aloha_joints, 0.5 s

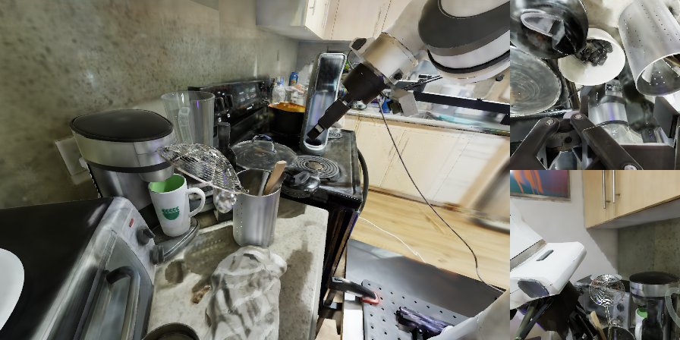R joints -7 -46 -37 -158 -6 144 -33, 354 -244 286, 54 5 -84, 7 99 11, 65. Camera 316 246 450, 31 -80 -51, -92 -39 5
[-0.130, -0.811, -0.648, -2.764, -0.096, 2.512, -0.574, 0.74]

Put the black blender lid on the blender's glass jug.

[0.006, -0.759, -0.989, -2.844, -0.103, 2.831, -0.885, 0.75]
